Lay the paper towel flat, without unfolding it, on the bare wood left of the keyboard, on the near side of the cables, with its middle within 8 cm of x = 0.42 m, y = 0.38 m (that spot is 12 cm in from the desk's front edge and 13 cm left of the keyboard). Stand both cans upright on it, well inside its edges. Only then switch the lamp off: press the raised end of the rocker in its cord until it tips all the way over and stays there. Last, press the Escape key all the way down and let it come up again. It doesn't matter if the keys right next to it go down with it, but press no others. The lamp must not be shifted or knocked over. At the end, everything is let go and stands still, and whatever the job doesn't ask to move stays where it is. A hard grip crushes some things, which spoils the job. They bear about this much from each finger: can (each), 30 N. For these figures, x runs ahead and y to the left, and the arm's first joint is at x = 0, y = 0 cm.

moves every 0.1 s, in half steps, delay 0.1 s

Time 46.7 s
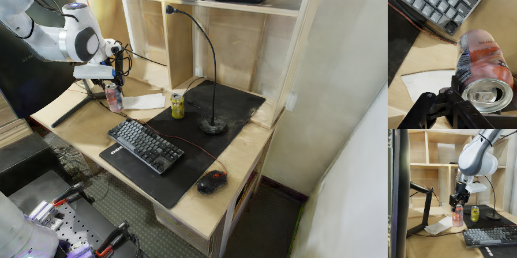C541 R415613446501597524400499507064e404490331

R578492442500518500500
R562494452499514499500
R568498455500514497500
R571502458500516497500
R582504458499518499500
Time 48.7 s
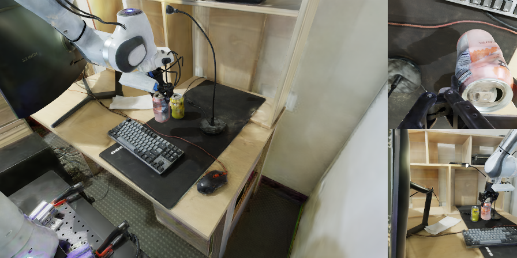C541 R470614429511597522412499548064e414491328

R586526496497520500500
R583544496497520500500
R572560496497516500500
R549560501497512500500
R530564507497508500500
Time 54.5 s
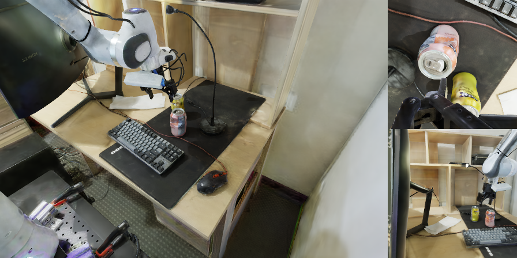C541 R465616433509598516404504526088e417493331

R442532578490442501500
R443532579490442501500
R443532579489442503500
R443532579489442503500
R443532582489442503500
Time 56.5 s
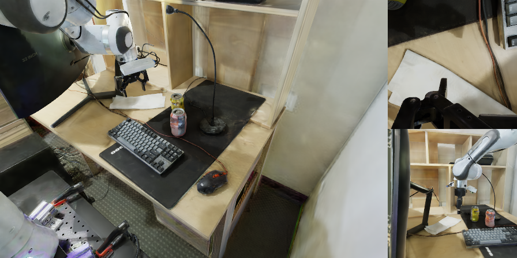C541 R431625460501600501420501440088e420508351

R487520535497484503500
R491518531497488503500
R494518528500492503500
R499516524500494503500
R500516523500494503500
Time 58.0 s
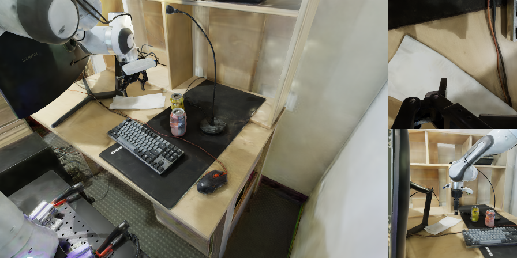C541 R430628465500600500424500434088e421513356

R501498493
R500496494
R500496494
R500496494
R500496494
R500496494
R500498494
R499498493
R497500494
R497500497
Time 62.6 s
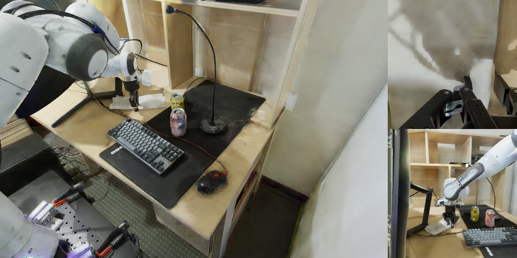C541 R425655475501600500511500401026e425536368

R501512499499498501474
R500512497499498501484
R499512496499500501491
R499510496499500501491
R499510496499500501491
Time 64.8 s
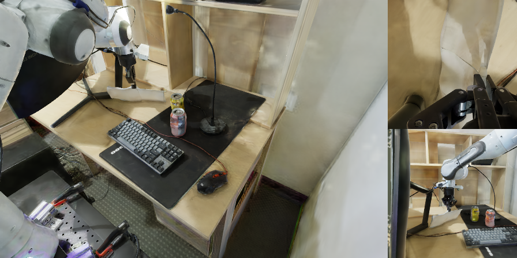C541 R426624479502600502511501401009e422524363

R492464480494500506491
R490476482496500507491
R490478482497500506491
R490480484497502506491
R490480484497502506491
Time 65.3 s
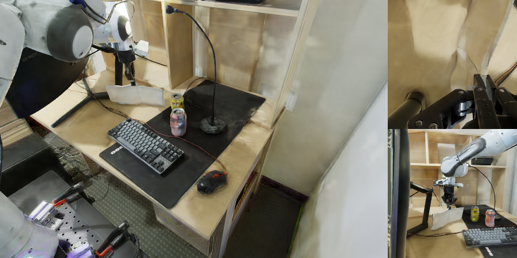C541 R426621479502600501512501401009e422523363

R493480484
R496482487
R497488489
R499496490
R499504493
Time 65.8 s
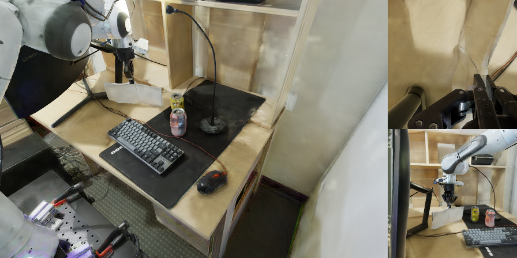C541 R425618477500600500511500401009e422521362

R499506496
R499506499
hold
R501500504
R503498506
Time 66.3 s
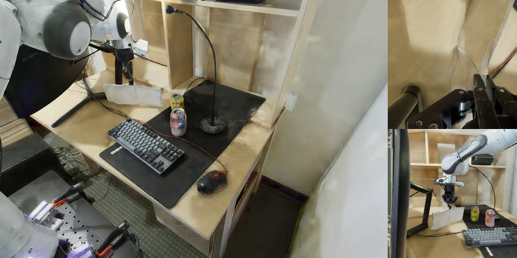C541 R424619476500600499511499401009e422521361

R503498506
R501500504
R501500504
R501502504
hold
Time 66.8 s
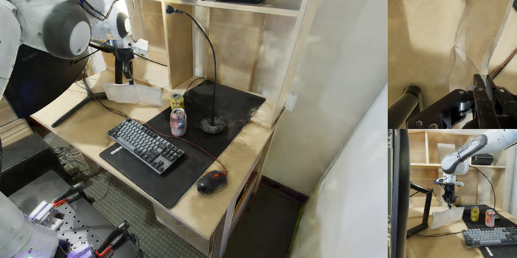C541 R425618476500600499511499401009e422520361

hold
hold
hold
hold
hold
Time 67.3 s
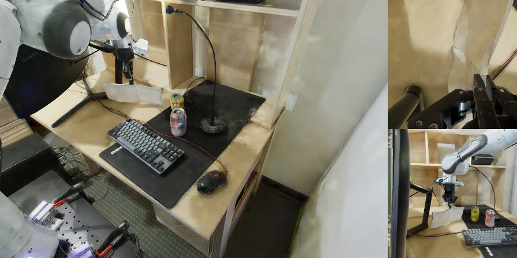C541 R425618477500600500511500401009e422520361

hold
hold
hold
hold
hold
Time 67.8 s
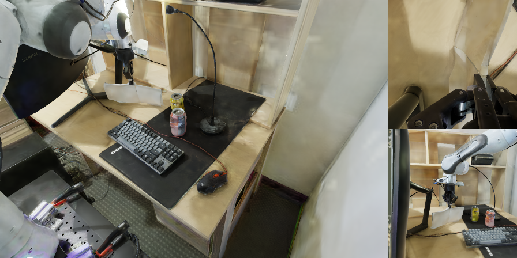C541 R425619477500600500511500401009e422520361

hold
hold
hold
hold
hold
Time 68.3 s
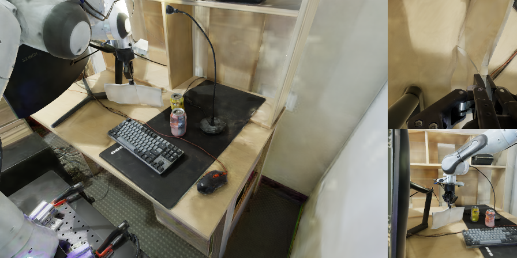C541 R425619477500600500511500401009e422520361

hold
hold
hold
hold
hold
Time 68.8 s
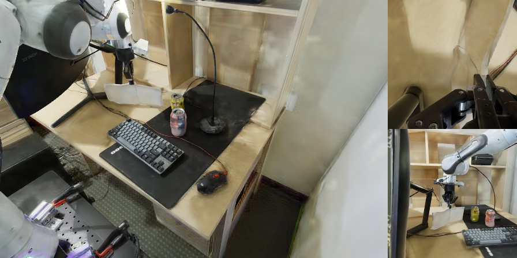C541 R425619477500600500511500401009e422520361

hold
hold
hold
hold
hold
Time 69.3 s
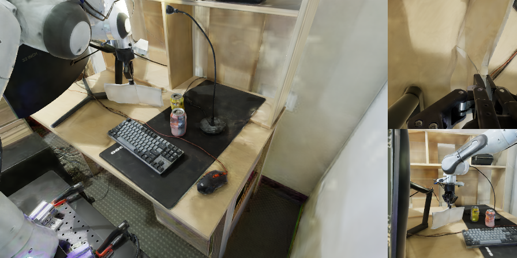C541 R425619477500600500511500401009e422520361

hold
hold
hold
hold
hold
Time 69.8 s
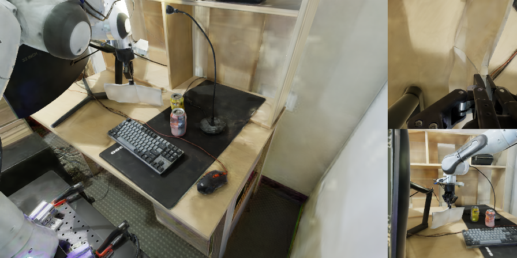C541 R425619477500600500511500401009e422520361

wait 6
R484488496500506500491
R467478490500512500491
R442466482500522500491
R422456470500530500491
R425456465500528500491
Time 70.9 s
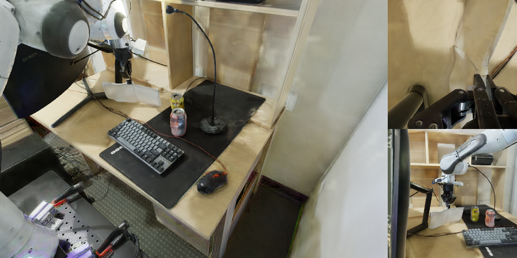C541 R419617477501600500502500400009e420519361

R418462455499534501491
R415470449499540501491
R431480453497534503491
R427488449497538503491
R421492449497542503491
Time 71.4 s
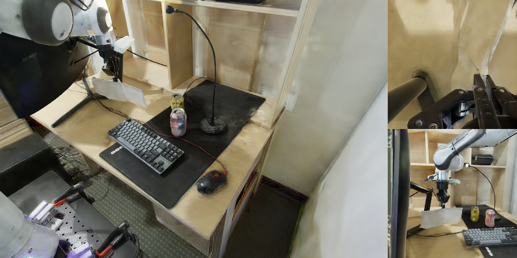C541 R406613474501600500483501401009e415514359

R438492455499534501491
R432492452499538501491
R428492450499542501491
R443490455499536501491
R441496452500536500491
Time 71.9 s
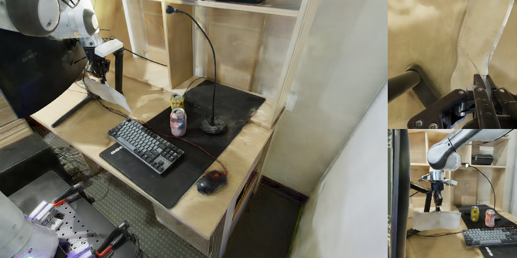C541 R391614469500600500458500409009e410510357

R438500452500538500491
R446526449497532500491
R456550448497522500491
R469568446497514500491
R477578446499508501491
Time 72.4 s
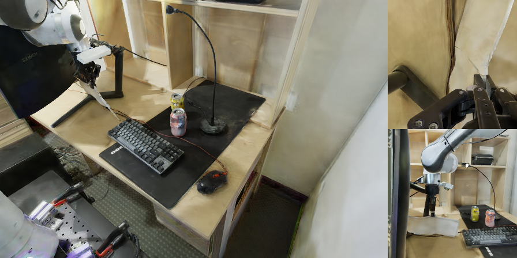C541 R381620464500600500443500418009e406507356

R477578443
R473576439
R466584435
R462602428
R463612426
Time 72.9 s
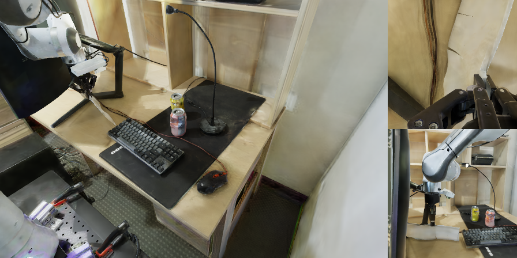C541 R374629456500600500442500419009e405506356

R472614429
R483574449
R483552460
R486536466
R489526472
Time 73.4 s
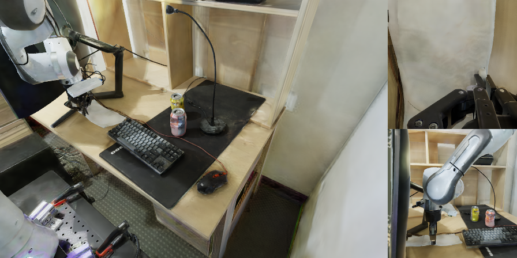C541 R370645447499600500442499419009e404509358

R489528472
R490530473
R492530475
R493528476
R494522480
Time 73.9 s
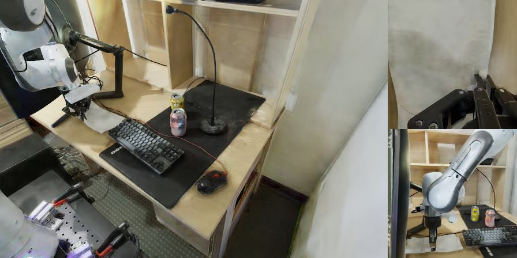C541 R368649444499600500442500419009e403510359

R496518482
R496516482
R496518482
R496520482
R496516484
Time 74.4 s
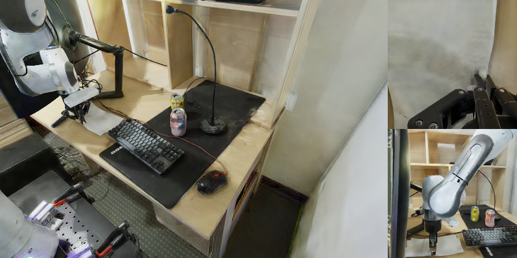C541 R366652442499600500442500419009e402511360

R499510487
R500506489
R501502490
R501502490
R501502490500500497518
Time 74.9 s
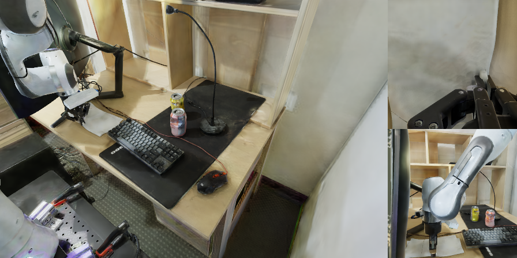C541 R366654441499600500442500419009e402511360

R501502490500500497518
R501500493499500499518
R501498496500500500508
R501496499
R503496500
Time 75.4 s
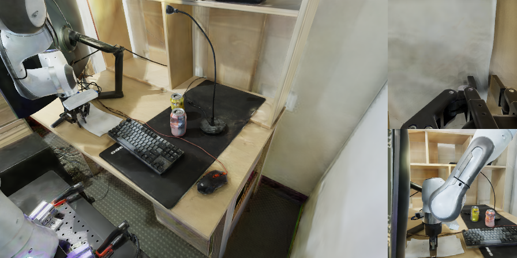C541 R366654440500600500442500419027e402511360

R503496500
R503496500
R501496499
R501496499
R501496499
R501496499
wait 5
R501482499
R503462500
R510426499500510500540
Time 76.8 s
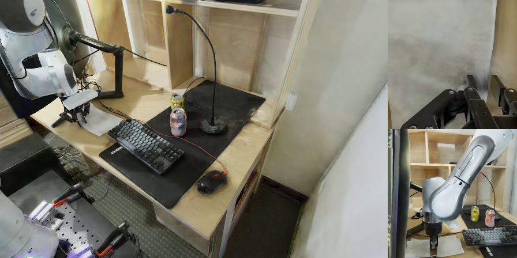C541 R366653440500600500442501419027e402510359

R517396494497518500540
R534372489497526500540
R544356484496534499540
R568364477497540500540
R585376472497544500531
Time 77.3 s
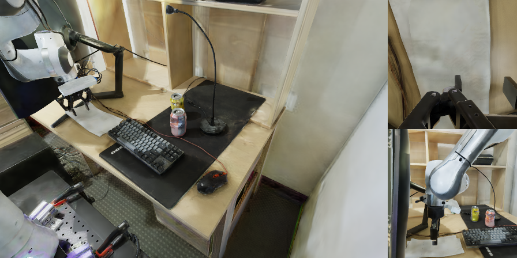C541 R372635443500600502431501428062e402501350

R595412468500540500522
R595444465500536500513
R589468465500532503500
R585482469500530503500
R585486475503530503500
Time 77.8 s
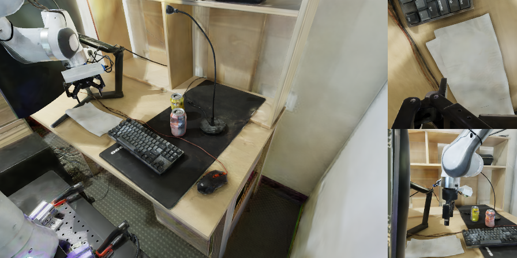C541 R392620438501600504415502448088e402492336

R586488482506528503500
R555492487506520503500
R557492489506520503500
R559490489506522503500
R574488489506526503500
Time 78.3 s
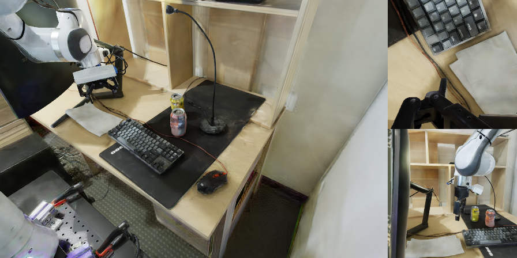C541 R406619435501600506408503460088e403490332

R557490492506520503500
R559490492506520503500
R562490492506522503500
R575490490507524504500
R555492493506518503500
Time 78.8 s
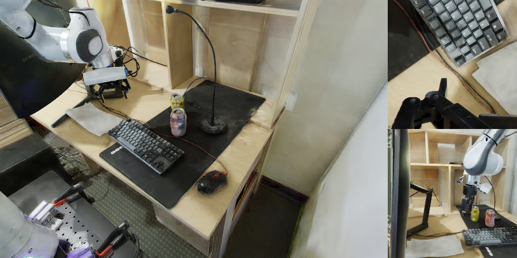C541 R421617433502599510403504475088e404489328

R561492493506520503500
R564492493506520503500
R575490493507524504500
R557492494504518504500
R559492494504520504500
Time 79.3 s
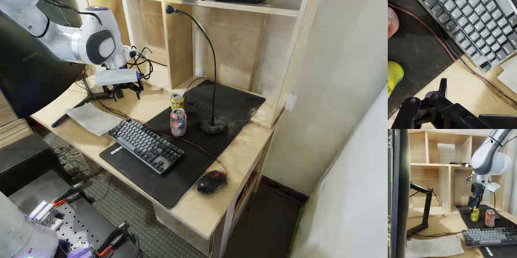C541 R434616431503599513401504488088e406488326

R564492496506520503500
R575490496507524504500
R557492500506518503500
R561492499506520503500
R565490503506520503500
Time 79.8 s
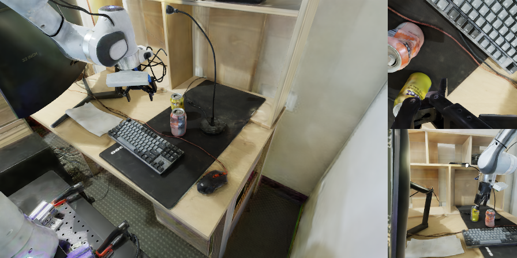C541 R449614427504599516400504502088e408488325

R578490501507524504500
R559492506504518504500
R564492507504520504500
R568494509506522506500
R581494510507524504500
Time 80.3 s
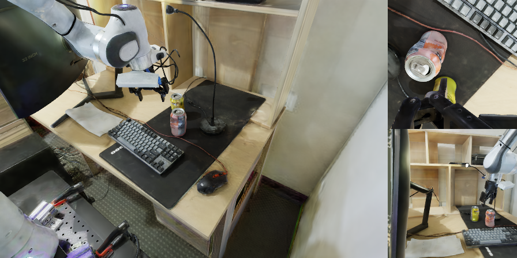C541 R462612425507598518401504515088e410488324

R564498513506518506500
R568504514506518506500
R566510518506520506500
R569512518506520506500
R557514520506516506500
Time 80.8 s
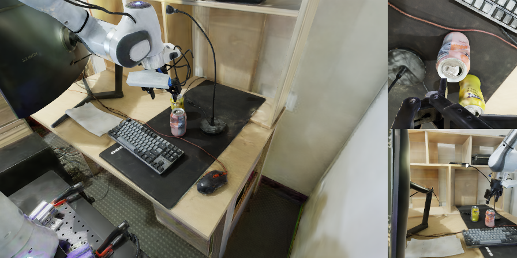C541 R475610422509598520404503528088e412489323

R545526525503510506500
R534534528503508506500
R527540533503506506500
R525540531503506506500
R524538530501504504500
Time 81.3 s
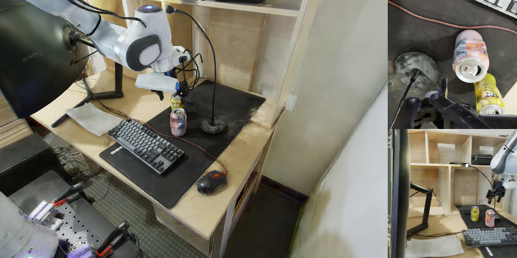C541 R481613422509597521406502534088e416490325

R520528528
R514528528
R511528528
R510530527
R510532527
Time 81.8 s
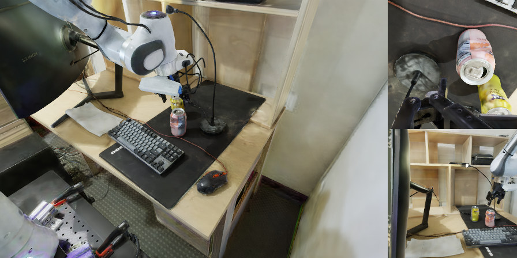C541 R483615423509597521406501535088e418492327

R510528527
R508522525
R508518523
R508516523
R508514523
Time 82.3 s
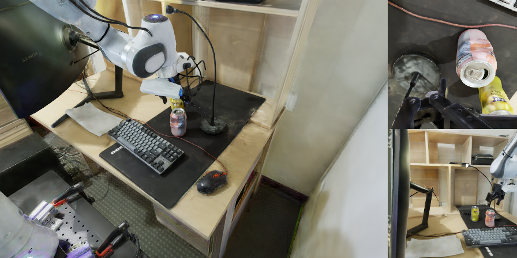C541 R483617423509597521406501535088e420493328

R507514521
R506514520
R503512514
R500508511
R497502506
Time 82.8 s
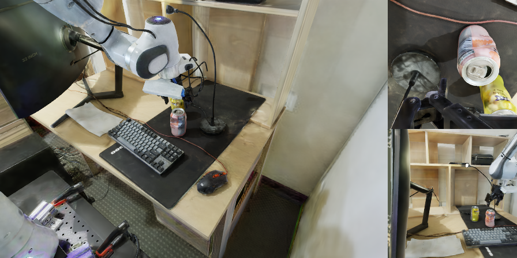C541 R484619426508597522406500535088e422494330

R496496501
R496494499
R496494496
R496496493
R496496493
R496496493
R496496493
R496496493
R496496493
R497496494
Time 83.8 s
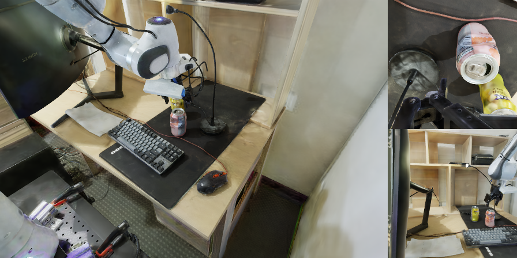C541 R484619427508597522406500535088e422495331

R497498494
R497500494
R499500496
hold
hold
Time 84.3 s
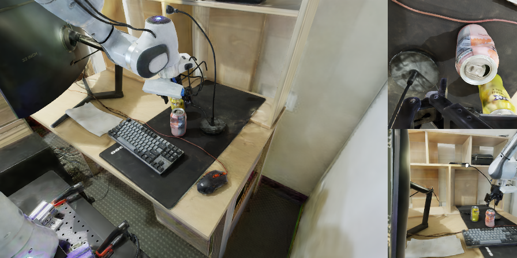C541 R484619426508597521406500535088e422494330

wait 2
R500512497501506499500
R496522496501512499500
R497536497501516499500
R499544501503516497500
R504552510503510497500
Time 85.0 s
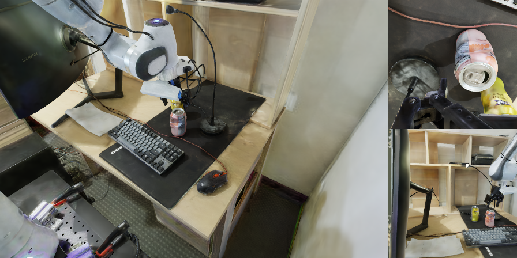C541 R482621424508598520408500540088e422494331

R508558517503506497500
R514562523
R517566525
R518560527
R520554528
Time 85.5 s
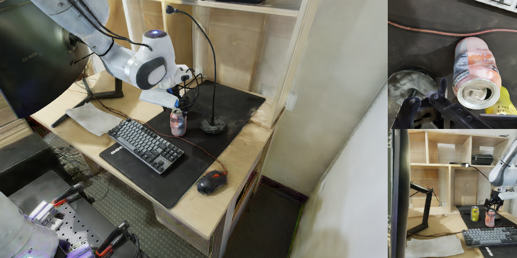C541 R482630424509598519410500543088e424497334

R520538528
R518526527
R517518525
R518514524
R517512523
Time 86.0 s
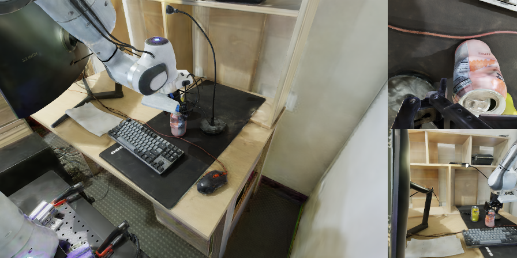C541 R482633425509598519410500543088e426499336

R516514521
R513514518503500497476
R508512514503500500476
R506508508501500501479
R503502503500500500489
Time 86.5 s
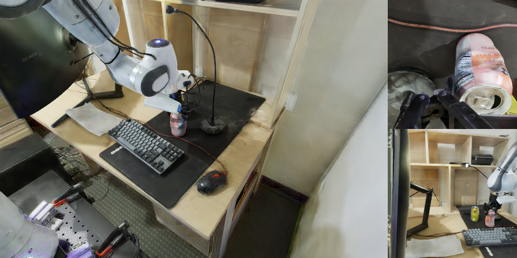C541 R484635427510597521410500543071e427501338

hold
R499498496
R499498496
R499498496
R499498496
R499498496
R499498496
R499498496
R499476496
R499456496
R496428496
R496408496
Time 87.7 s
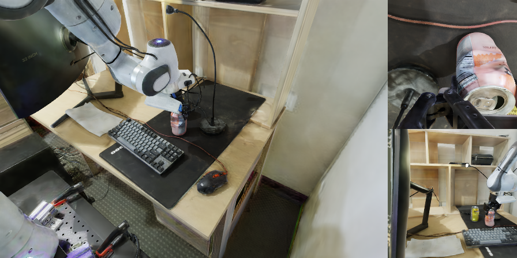C541 R485633428511597521410501543065e426500337

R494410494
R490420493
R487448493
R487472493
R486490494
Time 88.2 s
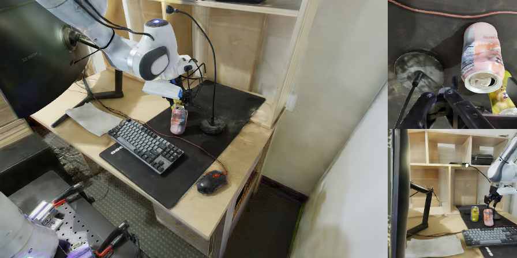C541 R486620428512597521410502543064e422496333

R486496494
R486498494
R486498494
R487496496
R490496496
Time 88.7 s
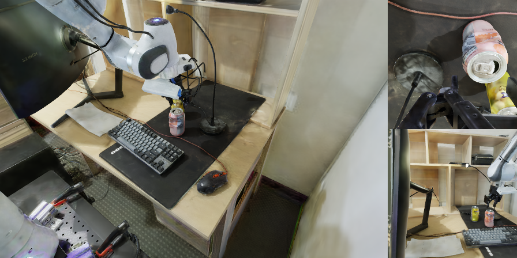C541 R485620428511597520410501543064e422495333

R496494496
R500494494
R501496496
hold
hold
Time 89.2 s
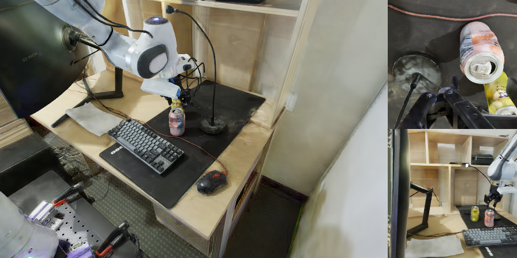C541 R484620427510597521410500544064e422495332

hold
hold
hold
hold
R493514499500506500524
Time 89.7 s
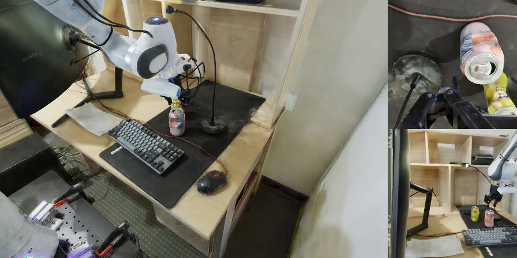C541 R484620427510597521410500543064e421495332

R484526496500512500524
R484540499500514500521
R487546504501514499512
R496540510503512497500
R506542514503510497500
